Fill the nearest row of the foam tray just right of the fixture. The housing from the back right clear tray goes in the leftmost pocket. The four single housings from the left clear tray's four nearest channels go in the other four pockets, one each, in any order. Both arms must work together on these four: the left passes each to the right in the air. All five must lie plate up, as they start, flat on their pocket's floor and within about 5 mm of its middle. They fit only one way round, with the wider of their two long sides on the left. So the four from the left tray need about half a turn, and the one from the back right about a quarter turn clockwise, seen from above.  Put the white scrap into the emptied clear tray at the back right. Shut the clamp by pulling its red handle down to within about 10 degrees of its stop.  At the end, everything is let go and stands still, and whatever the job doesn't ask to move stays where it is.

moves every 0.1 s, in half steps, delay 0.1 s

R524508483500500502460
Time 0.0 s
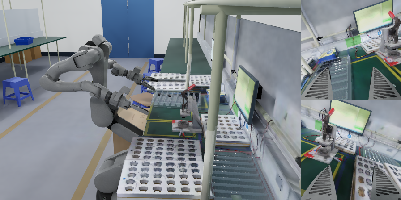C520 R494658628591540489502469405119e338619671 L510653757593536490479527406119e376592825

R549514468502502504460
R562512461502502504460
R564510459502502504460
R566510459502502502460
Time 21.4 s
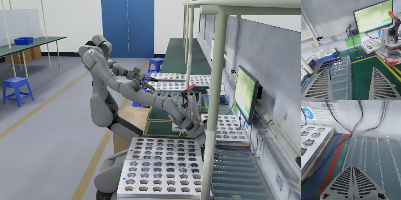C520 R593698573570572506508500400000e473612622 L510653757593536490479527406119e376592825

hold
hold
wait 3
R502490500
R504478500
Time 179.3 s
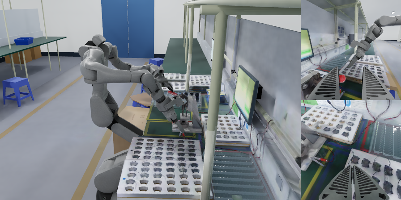C520 R546676598553584511520500402005e423592576 L524637667524517404403500476070e448623815

R531510468502510498500 L492522501
R548514464500512500500 L494522501
R558516459500514500500 L494524501
R536510478500508500500 L496518500
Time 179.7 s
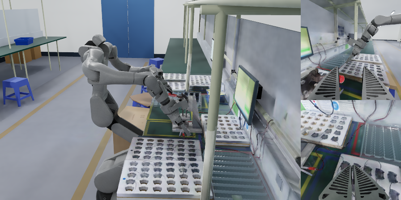C520 R554677590555583506511500401005e428594577 L523641667523518404403500476070e447624815

R538512480500508500500 L496514500
R553514470500512500500 L496516500
R561516465500514502500 L496518500
R540512481500508502500 L496514500
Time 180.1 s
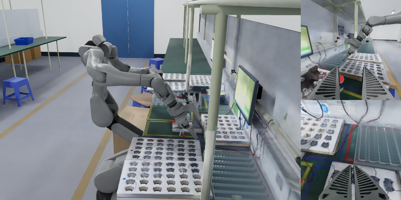C520 R563679583555583502503501400005e437596580 L523643668524518404403500476070e446625814

R540512483498508502500 L496510500
R551516470498512502500 L496508500
R560518463498512500500 L498506500
R540514479498506500500 L498506500
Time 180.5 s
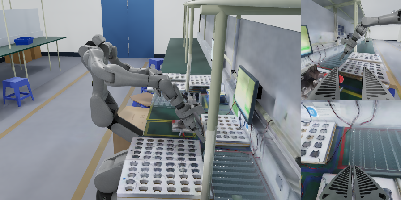C520 R573681577555584498495501400005e447597586 L523643668524518404403500476070e446625814

R537516486498504500500 L498506500
R538518482498506500500 L498504500
R538518484 L498504500
R531514491500502500500 L498504500
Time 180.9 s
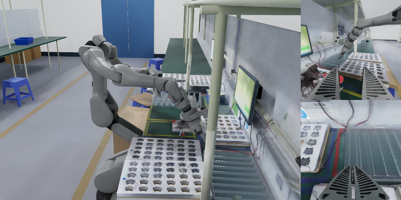C520 R580685573554584495490501400005e456599592 L523644668523518404403500476070e446625814

R523514493
R518514496
R514514496
R510514495
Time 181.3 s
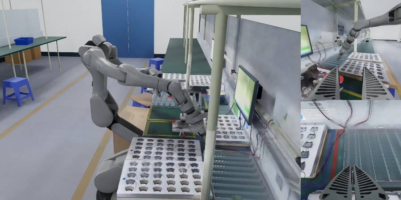C520 R584687572554584495489502401005e462600598 L523644668523517404403500476070e446625814

R508514495
R506514497
R506514497
R506514495
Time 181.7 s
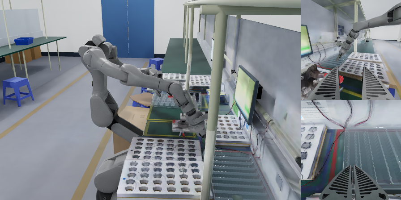C520 R585689572554584495489502401005e464601601 L523644668523517404403500476070e446625814

R506512495
R504510498
R502506498
R500506496e493502493
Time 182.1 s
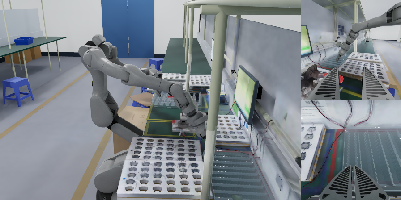C520 R586690572554584496489502401005e466601603 L523644668523517404403500476070e446625814

R500504496e493500493
R508492499
R504498500
hold
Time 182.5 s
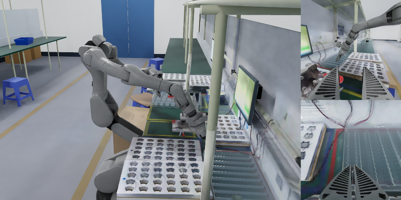C520 R586691572554584495489501401005e466601603 L523644668523517404403500476070e446625814

R500504496
R498504498
hold
hold
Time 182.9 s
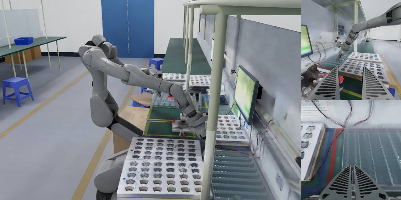C520 R586691571554584495489501401005e466601603 L523644668523517404403500476070e446625814

hold
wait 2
R502506498 L500498500
R500516498 L500490500
R498522502e498512504 L502486500
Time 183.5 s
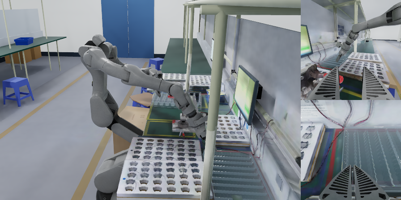C520 R586692571554584495489501401005e466602603 L522644668523518404403500476070e446625814

R496526502 L504480500
R500522504 L506474499
R498526504 L506474499
R496518502 L504480502
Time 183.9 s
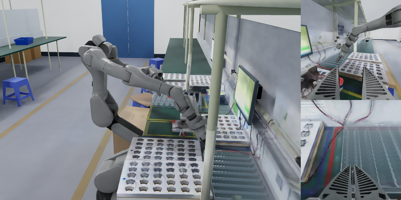C520 R587695571554584495489501401005e467603605 L523642667523518404403499476070e447624815

R496510502 L504486502
R498506500498500500514 L502490500
R498504498498500500506 L502490500
L502490500
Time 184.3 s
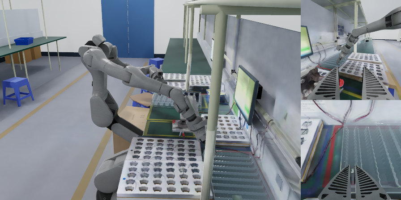C520 R586697571554584494489500401012e467604606 L523641668523518404403500476070e447624815

L502490500
L502494500
hold
hold
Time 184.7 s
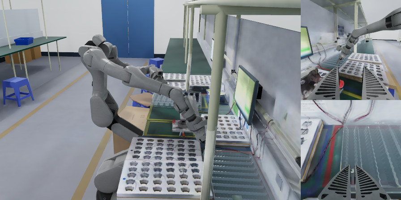C520 R586697571554584494489500401011e467604605 L523640668523518404403500476070e447624815

R500482500 L504496522
R500464500 L507496544
R496450498 L504502554
R494448499 L504506556
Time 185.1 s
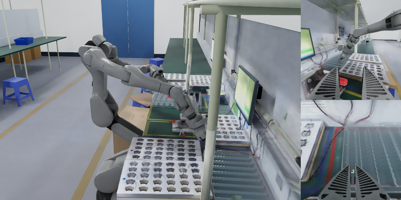C520 R586693572554584494490500401011e465602603 L524638673524518404403500476070e445621817

R482444498 L504506554
R474446499 L503508548
R475462495 L500508532
R477470496 L499508524
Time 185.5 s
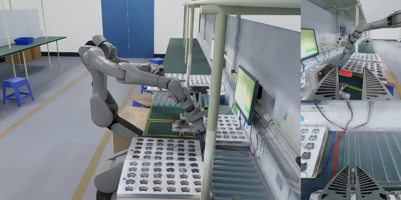C520 R583683572554584494489500401011e460597595 L526637683524518404403500476070e441616822

R478474500 L500504520
R480476500 L500504518
R482482498 L500504514
R486484500 L499504512
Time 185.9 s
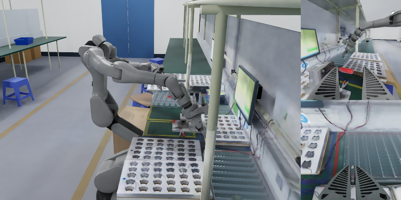C520 R579679572554584494489500401011e456595590 L526637687523518404403500476070e439615823

R488488499 L499504510
R490488499 L499504508
R492490499 L499504508
R492490501e494504497 L501502508
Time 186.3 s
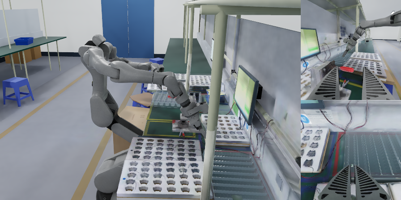C520 R578677572554584494489500401011e453594589 L526637689523518404403500476070e439614824

R490490501 L501502508
R481506496 L499502506
R490504497 L498504504
R496502498 L498504502
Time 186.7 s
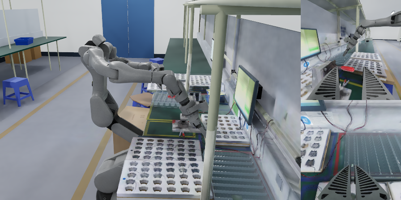C520 R577674572555584494489500401011e452594588 L526637690523518404403500476070e438613824

R496502500
R496502500
R496502500
hold
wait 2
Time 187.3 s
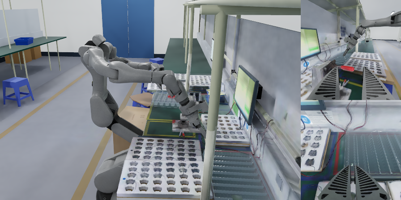C520 R576675572554584494489500401011e452594588 L526638690523518404403500476070e438613824

hold
hold
hold
hold
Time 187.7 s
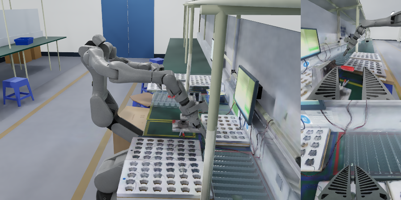C520 R576675572554584494489500401011e452594588 L526638690523518404403500476070e438613824

hold
hold
hold
hold
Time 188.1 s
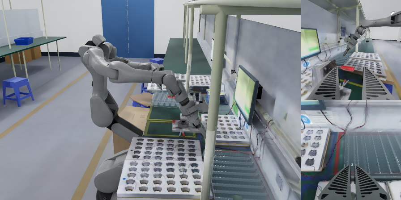C520 R576675572554584494489500401011e452594588 L526638690523518404403500476070e438613824

hold
hold
hold
hold
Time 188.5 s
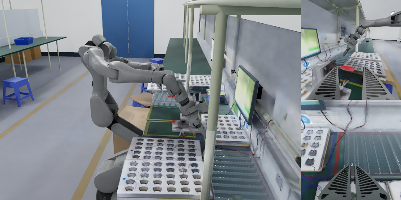C520 R576675572554584494489500401011e452594588 L526638690523518404403500476070e438613824

done
